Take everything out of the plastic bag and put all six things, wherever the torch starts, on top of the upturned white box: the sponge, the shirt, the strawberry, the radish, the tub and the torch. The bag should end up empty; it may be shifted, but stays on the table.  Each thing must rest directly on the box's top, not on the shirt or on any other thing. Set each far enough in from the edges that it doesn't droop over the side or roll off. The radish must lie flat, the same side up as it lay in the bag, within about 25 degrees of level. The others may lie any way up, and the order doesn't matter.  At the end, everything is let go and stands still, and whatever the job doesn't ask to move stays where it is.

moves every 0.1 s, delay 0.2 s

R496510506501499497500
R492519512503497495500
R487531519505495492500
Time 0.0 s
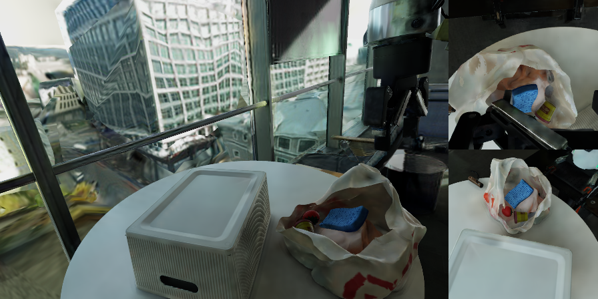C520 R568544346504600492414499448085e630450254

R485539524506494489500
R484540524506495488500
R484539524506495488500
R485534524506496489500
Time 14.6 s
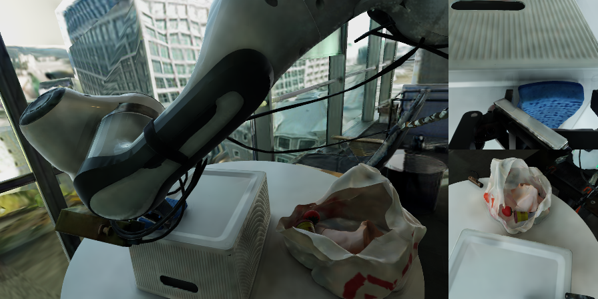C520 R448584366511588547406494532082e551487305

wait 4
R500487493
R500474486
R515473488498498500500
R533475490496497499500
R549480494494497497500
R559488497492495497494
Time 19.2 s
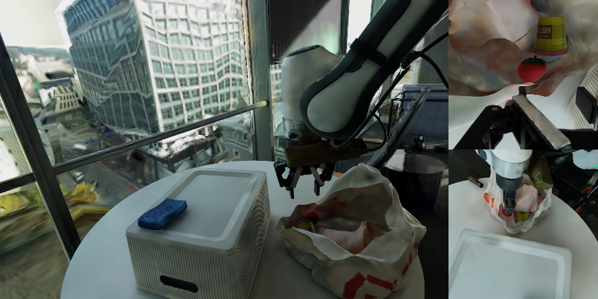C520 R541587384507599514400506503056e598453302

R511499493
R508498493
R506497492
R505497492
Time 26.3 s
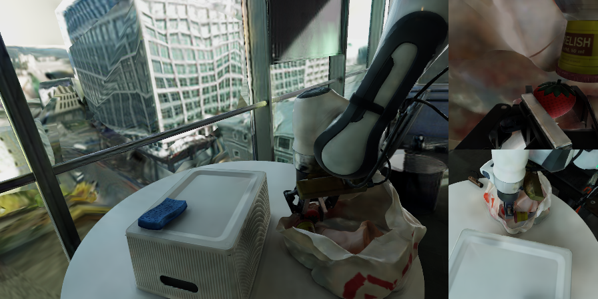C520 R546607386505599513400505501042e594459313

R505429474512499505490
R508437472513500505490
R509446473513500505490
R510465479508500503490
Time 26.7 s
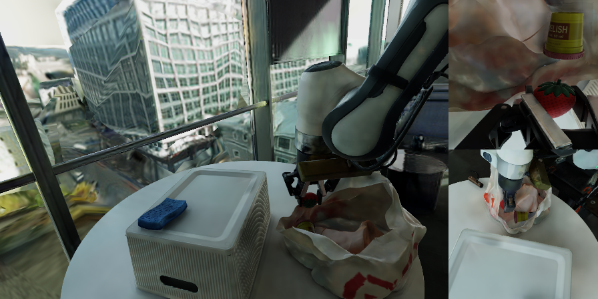C520 R544591385501598522400501500042e599453303

R508479486504500502490
R505488492
R503493496
R502494498
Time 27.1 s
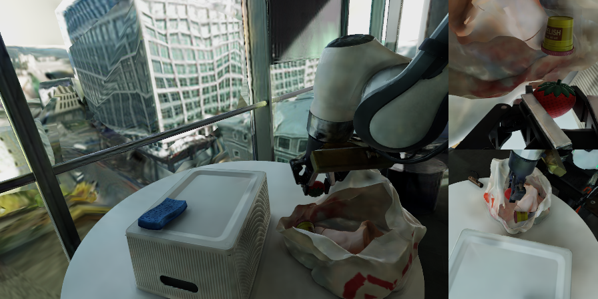C520 R546582379498595530400498500042e605448291

R502494498
R502494499
R501495498
R501497499
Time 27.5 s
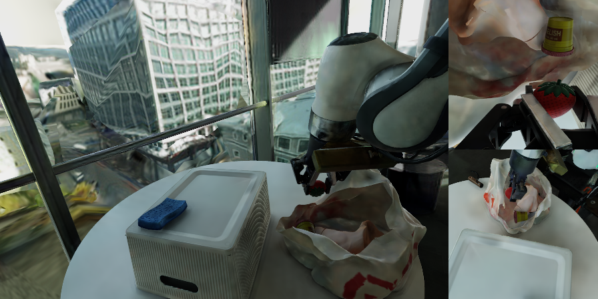C520 R546581379497595530400497500042e606448290

hold
hold
hold
hold
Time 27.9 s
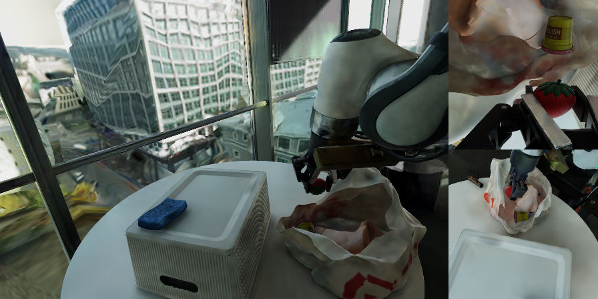C520 R546580379497595531400497500042e607448288

R487498502501500500490
R474495505
R461492508502500500490
R453492512503500500490
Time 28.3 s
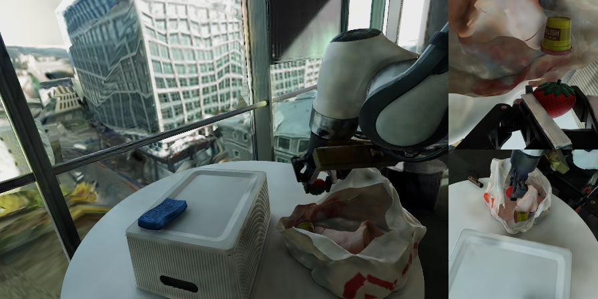C520 R545580378497595531400497500042e606448288

R449494514
R461499513
R460501515502501499490
R458501516
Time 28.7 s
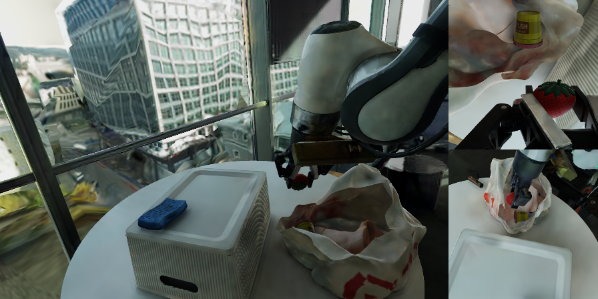C520 R534575379494594534400494499042e604448289

R451500517503501499490
R461502514
R459503515
R457503516503500499490
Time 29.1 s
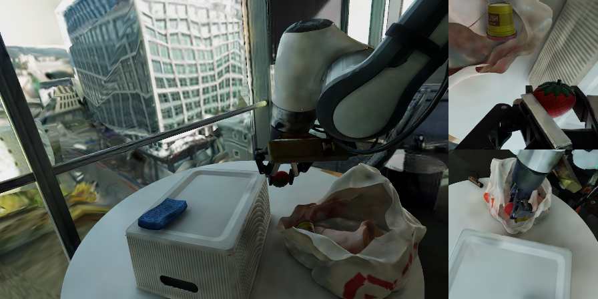C520 R523573381493593535400493499042e600449293

R450502517503500499490
R460504515503500499490
R458505515503501498490
R456506516503501498490
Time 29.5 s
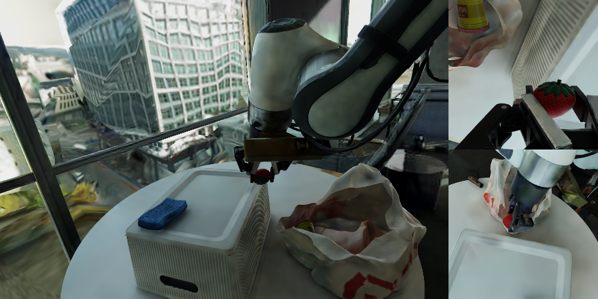C520 R512571383492593537400492498042e596451297

R450505517504501499490
R460506515503501499490
R458508516503501499490
R456509517503501498490
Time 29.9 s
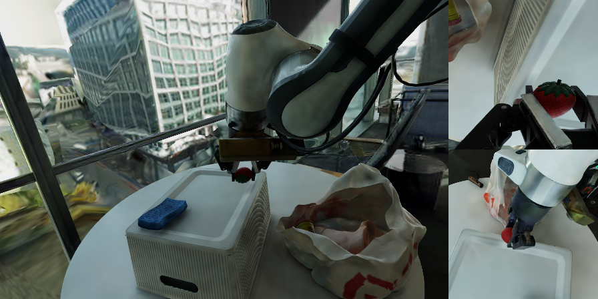C520 R500570384491592539400491498042e591454301

R450508518504501499490
R459509516504501498490
R457512516504501499490
R455513517504501499490
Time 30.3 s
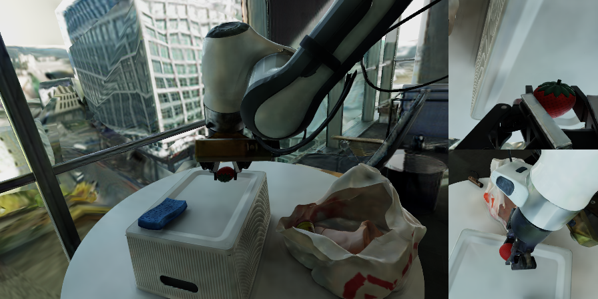C520 R489569386490591540400490498042e586458304

R450513519504501499490
R460513517504501498490
R458514518504501498490
R456515519505501498490
